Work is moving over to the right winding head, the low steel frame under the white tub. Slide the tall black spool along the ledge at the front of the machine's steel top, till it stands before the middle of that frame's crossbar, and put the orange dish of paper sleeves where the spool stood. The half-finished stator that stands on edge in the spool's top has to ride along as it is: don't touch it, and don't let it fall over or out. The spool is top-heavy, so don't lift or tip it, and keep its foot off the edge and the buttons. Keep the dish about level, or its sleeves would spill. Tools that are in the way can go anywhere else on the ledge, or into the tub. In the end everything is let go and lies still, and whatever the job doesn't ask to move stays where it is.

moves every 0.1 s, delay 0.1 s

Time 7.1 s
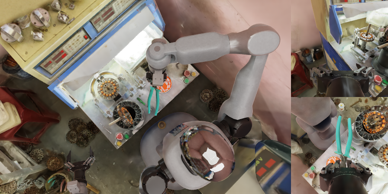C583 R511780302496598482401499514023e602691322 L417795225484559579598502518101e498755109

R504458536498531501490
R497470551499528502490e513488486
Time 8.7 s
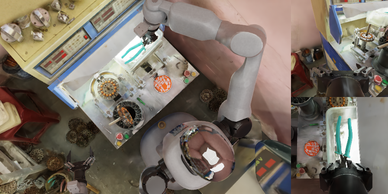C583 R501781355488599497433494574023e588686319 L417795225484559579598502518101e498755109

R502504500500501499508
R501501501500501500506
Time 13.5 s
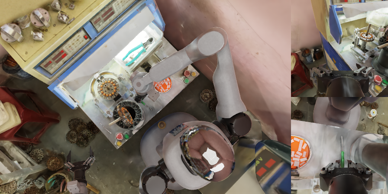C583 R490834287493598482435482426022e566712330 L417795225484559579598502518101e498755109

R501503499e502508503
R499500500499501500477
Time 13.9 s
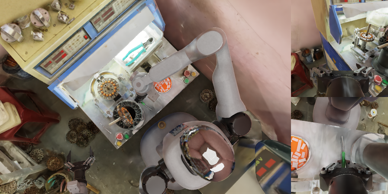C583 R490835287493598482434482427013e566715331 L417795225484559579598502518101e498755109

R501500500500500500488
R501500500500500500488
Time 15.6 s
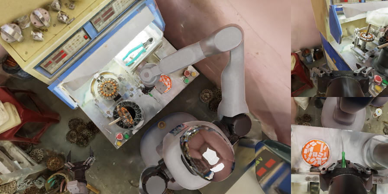C583 R505825301498599487430489429013e584708332 L417795225484559579598502518101e498755109

R542502543502508497490
R542501542503508497490
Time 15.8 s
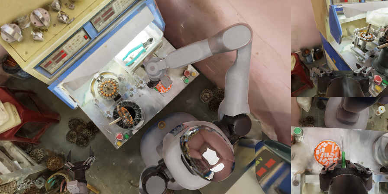C583 R514825310499599489426492433013e593708332 L417795225484559579598502518101e498755109

R542501542503508497490e545509500
R542501542502508497490e544512499
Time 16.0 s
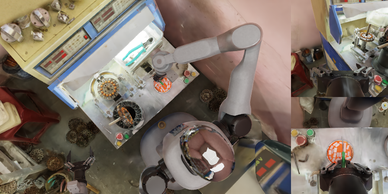C583 R520825317500600491423494436013e600709332 L417795225484559579598502518101e498755109

R540503540502508497490
R538504542502508497490
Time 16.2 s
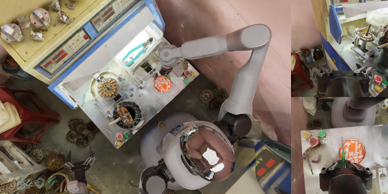C583 R531826327503600493419498442013e611711331 L417795225484559579598502518101e498755109

R524513528501506498490
R513523516501504499490
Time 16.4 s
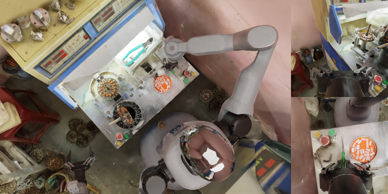C583 R536827333503600494417499444013e615713331 L417795225484559579598502518101e498755109

R506523504
R504518502
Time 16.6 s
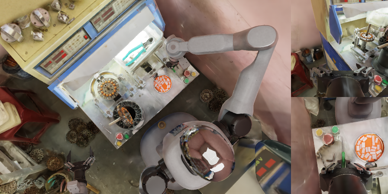C583 R538832335504600494416500446013e615715331 L417795225484559579598502518101e498755109

R501509501
R501503501
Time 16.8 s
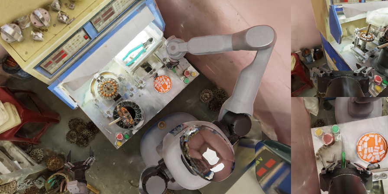C583 R538834335504600494416500446013e615716332 L417795225484559579598502518101e498755109

R500501501500500500514
R500501501500500500512
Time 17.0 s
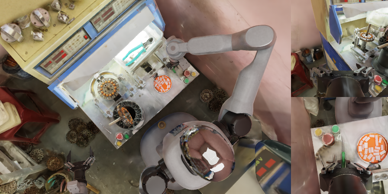C583 R538835335504600494416500446013e615716332 L417795225484559579598502518101e498755109

R501501501500500500509
hold
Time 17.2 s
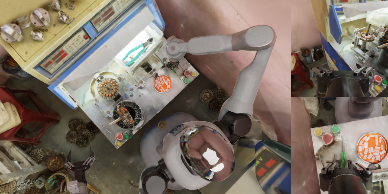C583 R538835335504600494416500446022e615716332 L417795225484559579598502518101e498755109

hold
hold
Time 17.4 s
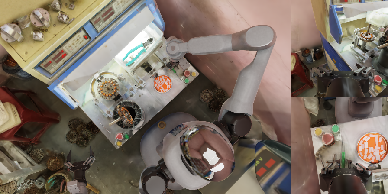C583 R538835335504600494416500446023e615716332 L417795225484559579598502518101e498755109

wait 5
R500485500
R500470499500501500500
R496465492498511501495
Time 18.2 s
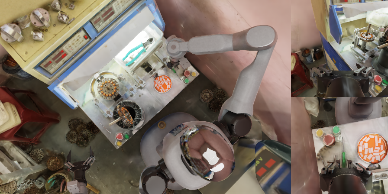C583 R539832335504600493415500447023e616715331 L417795225484559579598502518101e498755109

R495468484496521501495
R497481482496525501500
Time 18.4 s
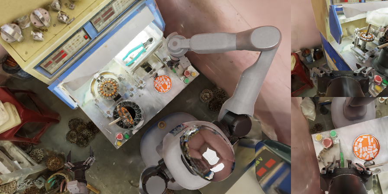C583 R538825332503599490410498457021e618712330 L417795225484559579598502518101e498755109

R498493479495527501500
R500498477494527500500
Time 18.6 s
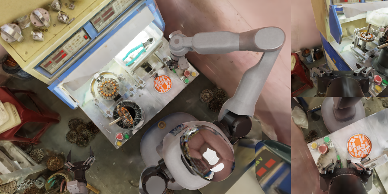C583 R537822329499599486403496476019e620711328 L417795225484559579598502518101e498755109

R499497477494527500500
R498497477494527501500
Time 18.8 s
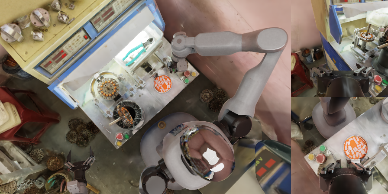C583 R537821324496598482400495498019e623711327 L417795225484559579598502518101e498755109

R498497477494527501500
R499497476494527500500
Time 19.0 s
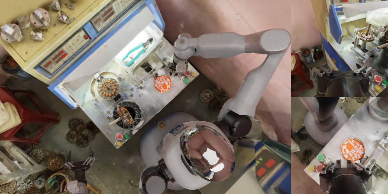C583 R537821319489597479403495524019e627713326 L417795225484559579598502518101e498755109

R498497476494527501500
R498497476494526501500
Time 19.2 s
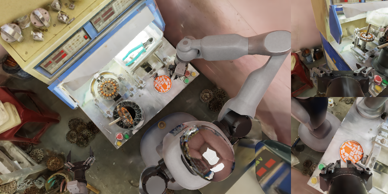C583 R537820315484596477411496545019e631714325 L417795225484559579598502518101e498755109

R499497475494526501500
R499496478495523501500
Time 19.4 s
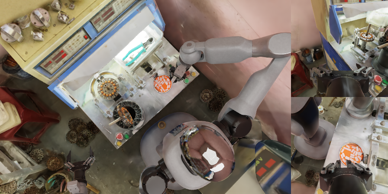C583 R537820310479595477422498562019e636717323 L417795225484559579598502518101e498755109

R498496480495519501500
R498497488497510500500
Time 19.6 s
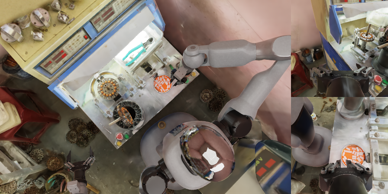C583 R536820307474594477432500574019e639719321 L417795225484559579598502518101e498755109

R500499494
R499499498
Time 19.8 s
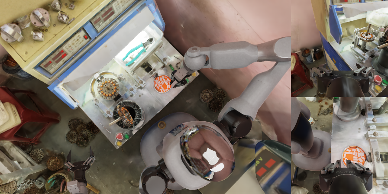C583 R536820305474594477434501575019e640720321 L417795225484559579598502518101e498755109

hold
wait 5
R496515496
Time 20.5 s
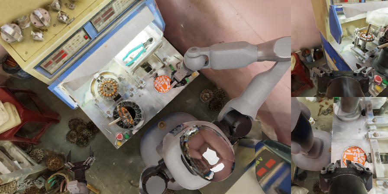C583 R536819305474594477434501575019e639720321 L417795225484559579598502518101e498755109

R493531492
R496533490
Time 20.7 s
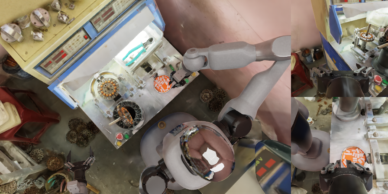C583 R534823305474594478434499575019e637720323 L417795225484559579598502518101e498755109

R499529492499499500500
R500521497e486494506
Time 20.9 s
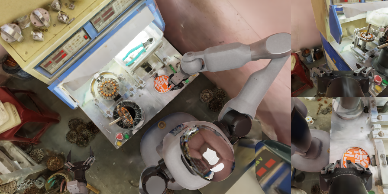C583 R533831302474594477433499574019e633721326 L417795225484559579598502518101e498755109

R502515500e487490504
R502507504
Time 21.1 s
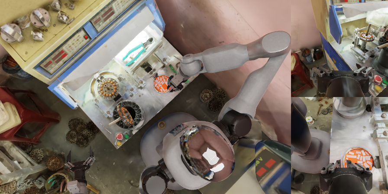C583 R533834301474594476433500574019e631720327 L417795225484559579598502518101e498755109

R501502503
R501501503501501499481
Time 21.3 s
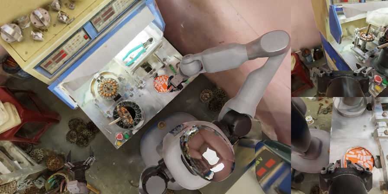C583 R533834302474594476433500574019e630719327 L417795225484559579598502518101e498755109

R501501503501501499481
R501501502500500500491
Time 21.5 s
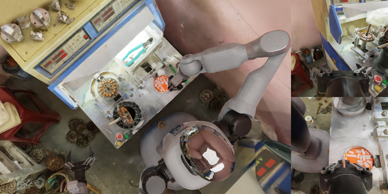C583 R533834302474594477433500574007e630719327 L417795225484559579598502518101e498755109

hold
hold
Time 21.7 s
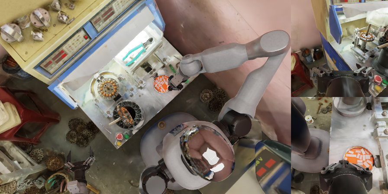C583 R533834302474594477433500574004e630719327 L417795225484559579598502518101e498755109

hold
R500488501
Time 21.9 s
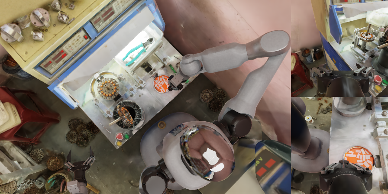C583 R533834302474594477433500574004e630719327 L417795225484559579598502518101e498755109

R499476500
R496466498
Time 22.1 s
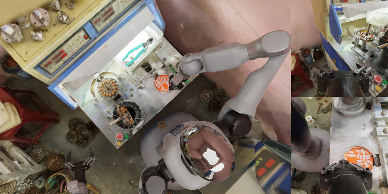C583 R534832303475594477434501575004e631718326 L417795225484559579598502518101e498755109

R495462496e505479489
R495476498e501483493
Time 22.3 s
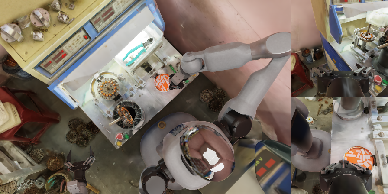C583 R534825302474594477434501575004e633716324 L417795225484559579598502518101e498755109

R498493499
R501500497
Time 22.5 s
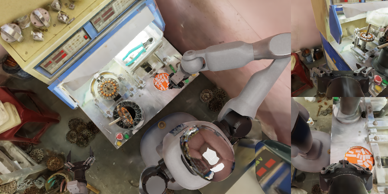C583 R533821302474594477434500575004e633713323 L417795225484559579598502518101e498755109

R500499497
R500499498
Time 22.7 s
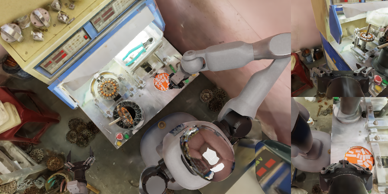C583 R533821302474594477434500575004e633713323 L417795225484559579598502518101e498755109

R500499498
hold
hold
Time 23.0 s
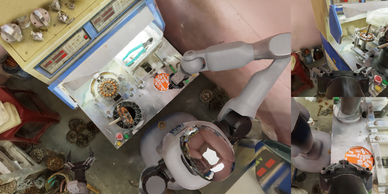C583 R533821302474594477433500575004e633713323 L417795225484559579598502518101e498755109

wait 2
R497487495 L508503502501508500460
R495475491 L516506504503516499460
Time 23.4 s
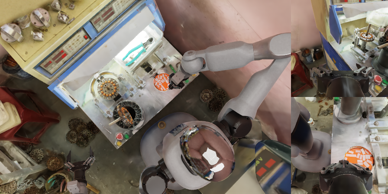C583 R533819301474594476434501575004e634712322 L419795226488558580599502513093e496755109

R491459488 L519511503503522499460
R489450486e495466485 L522512503503526499471e465490505
